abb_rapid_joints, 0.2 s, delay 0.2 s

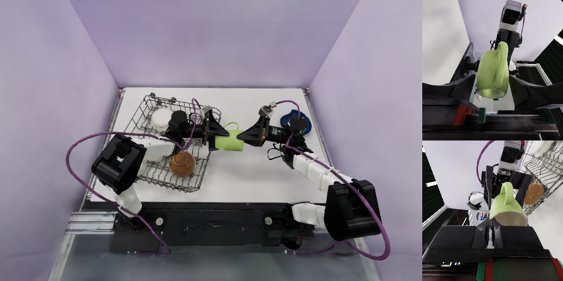R joints 8 74 35 39 -68 82, 253 -96 274, 24 97 1, 14 -3 -99, 6. L joints -31 104 52 51 61 -92, 265 -45 231, -3 -100 -1, 4 -1 100, 90. Camera -111 12 857, 51 0 -86, 0 -100 0
T_ROB_R: MoveAbsJ [7.6,74.0,34.9,39.4,-67.7,82.4], vmax, fine, tool0;
T_ROB_R: g_MoveTo 6.2;
T_ROB_L: MoveAbsJ [-30.9,104.0,51.9,50.9,60.7,-91.8], vmax, fine, tool0;
T_ROB_L: g_MoveTo 90.4;

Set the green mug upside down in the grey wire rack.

T_ROB_R: MoveAbsJ [7.6,74.0,34.9,39.5,-67.7,82.3], vmax, fine, tool0;
T_ROB_R: g_MoveTo 0.0;
T_ROB_L: MoveAbsJ [-31.4,104.0,52.2,51.4,60.3,-91.6], vmax, fine, tool0;
T_ROB_L: g_MoveTo 78.1;
